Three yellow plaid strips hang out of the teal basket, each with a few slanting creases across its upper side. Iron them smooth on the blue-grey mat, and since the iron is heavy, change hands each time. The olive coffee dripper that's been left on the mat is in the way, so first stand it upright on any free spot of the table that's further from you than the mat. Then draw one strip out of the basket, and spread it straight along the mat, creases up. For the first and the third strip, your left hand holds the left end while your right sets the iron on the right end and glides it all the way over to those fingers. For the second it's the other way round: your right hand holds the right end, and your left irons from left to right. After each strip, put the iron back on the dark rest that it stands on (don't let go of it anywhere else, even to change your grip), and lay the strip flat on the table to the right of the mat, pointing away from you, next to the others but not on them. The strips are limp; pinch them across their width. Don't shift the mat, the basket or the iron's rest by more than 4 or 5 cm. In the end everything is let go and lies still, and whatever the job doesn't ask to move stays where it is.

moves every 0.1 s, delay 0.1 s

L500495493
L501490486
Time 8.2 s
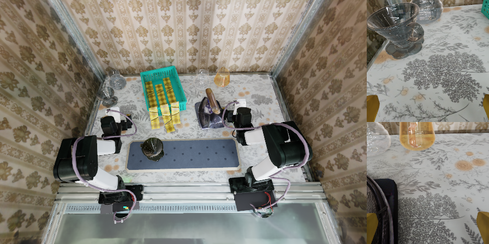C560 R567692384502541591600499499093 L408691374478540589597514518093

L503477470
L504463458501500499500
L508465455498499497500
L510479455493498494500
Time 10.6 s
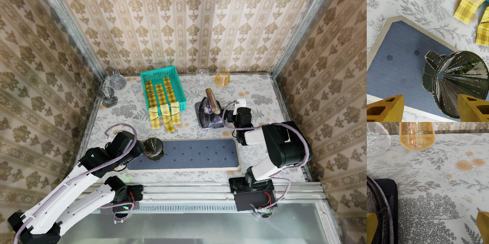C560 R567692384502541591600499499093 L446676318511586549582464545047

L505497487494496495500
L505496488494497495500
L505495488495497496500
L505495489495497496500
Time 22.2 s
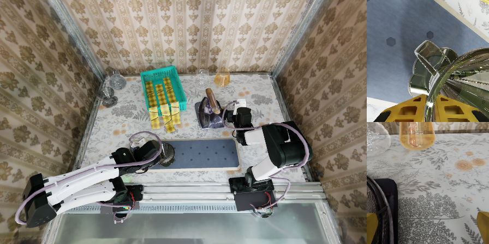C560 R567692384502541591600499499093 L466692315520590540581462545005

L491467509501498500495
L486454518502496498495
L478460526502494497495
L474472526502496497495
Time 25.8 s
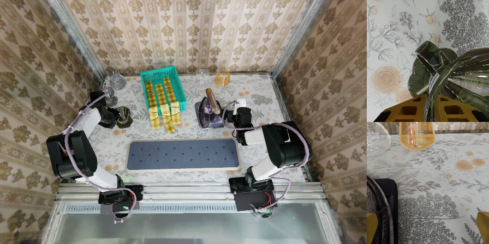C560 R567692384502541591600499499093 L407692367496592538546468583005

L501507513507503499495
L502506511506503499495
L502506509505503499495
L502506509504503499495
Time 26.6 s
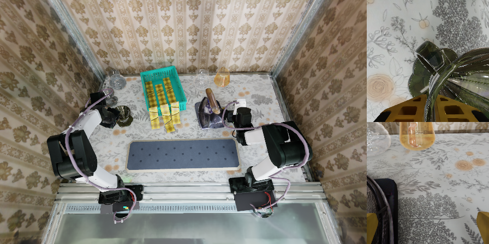C560 R567692384502541591600499499093 L407693370497590543547463580005

L502504502
L502503500
L501503498
L501503498
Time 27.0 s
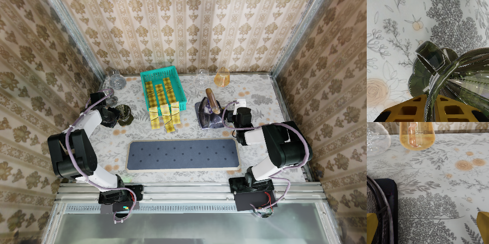C560 R567692384502541591600499499093 L407693371498589545548461579005

L501503497
L501503497499500500535
L501503497498500500535
L500501498499499500523
L499492503
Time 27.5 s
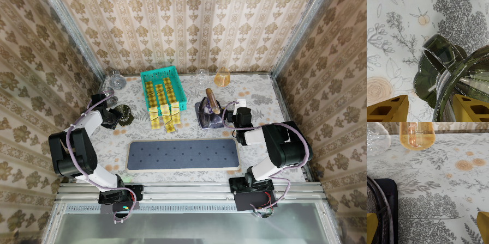C560 R567692384502541591600499499093 L408696369498591542547464580039

L498490503
L498491503
L498491503
L499491503
L499491503
L499491503
L499492503
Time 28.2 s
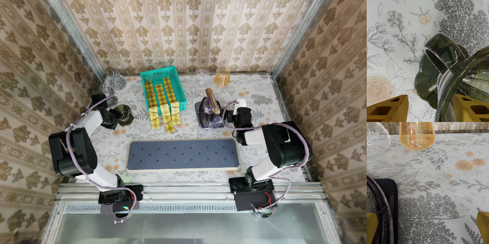C560 R567692384502541591600499499093 L408696369498591542547464580039

L500493502
L500496501
hold
hold
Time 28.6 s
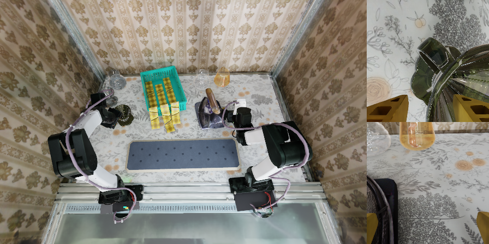C560 R567692384502541591600499499093 L407694370498590544547462580039

hold
hold
L500492496
L500484491
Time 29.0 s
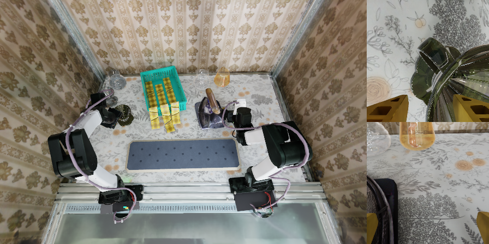C560 R567692384502541591600499499093 L408694370498590544547462580039

L505468482501502502500
L511457474502504503500
L521465470503508507511
L530478470503511511511
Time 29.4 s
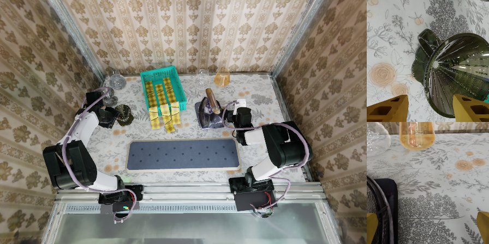C560 R567692384502541591600499499093 L410680364497587549549458577044

L529497475500511511506
L528511473498511513509
L526514474499510516509
L523512478501510515500
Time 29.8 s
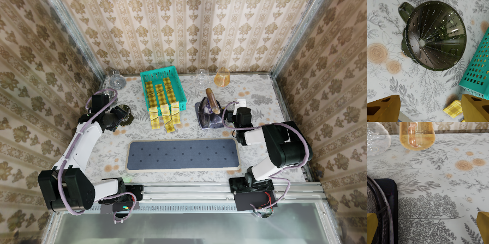C560 R567692384502541591600499499093 L422676357496584554563460567058

L523508481504510516507
L523508484506510518507
L519509488505508516500
L520510492508508516505
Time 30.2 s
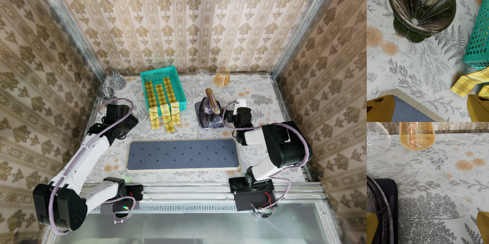C560 R567692384502541591600499499093 L434677349494581558578467554064

L521512494510508517505
L516511496508506514500
L517513499510506515500
L517515502513506516500
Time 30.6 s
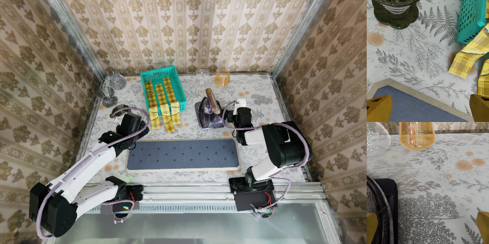C560 R567692384502541591600499499093 L441680346491577564587475543069

L526524500513511518500
L527527502514512519500
L514519507512506515500
L514520509512507515500
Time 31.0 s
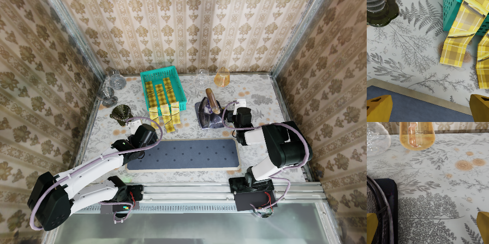C560 R567692384502541591600499499093 L452688343491570571595485526069

L517522510513508515500
L516522507511508514500
L513526512510507513500
L509523519511505510500
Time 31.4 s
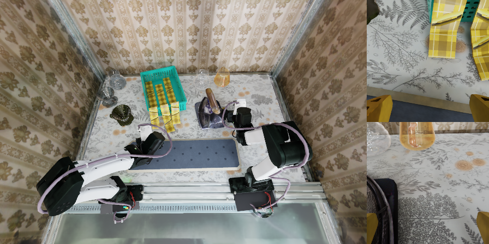C560 R567692384502541591600499499093 L457695345491563577598494517069

L507523518509505510500
L503520518508504507500
L500514519507502504500
L497513517506501503500
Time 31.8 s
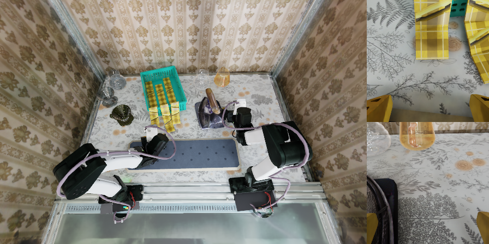C560 R567692384502541591600499499093 L460702350491559580599499512069

L494514514504500504500
L495514510503501503500
L496513506502501503500
L496513505501502503500
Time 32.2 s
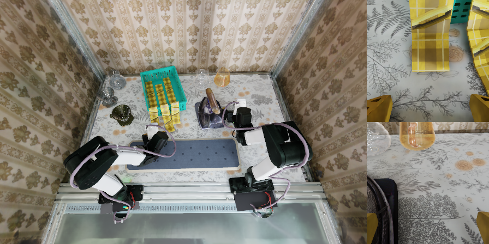C560 R567692384502541591600499499093 L460704354490556582599499513069

L496514504500502503500
L495516504499502503500
L495517504499502503500
L496514502499502503500
